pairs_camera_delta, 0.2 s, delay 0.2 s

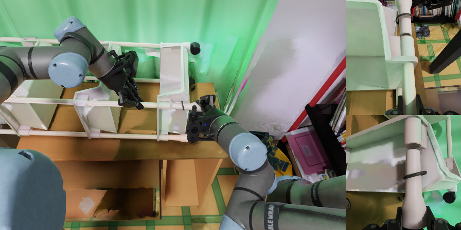R 87 -26 813, -27 -37 89, 4 -93 -37, 33. L -110 -36 809, 50 58 64, -1 74 -67, 19. Camera 847, 4 -60 -80

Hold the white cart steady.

R: position x=-8 y=-1 z=+0 rotation rx=+0.1 ry=-0.1 rz=+0.1 grip=-33 | L: grip=-19
